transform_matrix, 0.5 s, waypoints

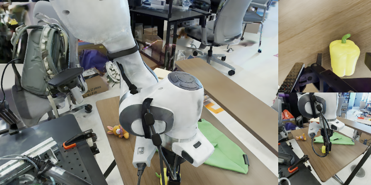R 507 -112 22, 0 0 -100, 56 83 0, 76. Camera 265 -365 579, 39 71 -59, 88 -48 0
matrix: -0.831 0.556 -0.001 0.507 0.556 0.831 -0.002 -0.112 0.000 -0.002 -1.000 0.022; gripper: 0.076

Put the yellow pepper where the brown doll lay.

matrix: -0.830 0.558 -0.002 0.506 0.558 0.830 -0.002 -0.112 0.001 -0.003 -1.000 0.095
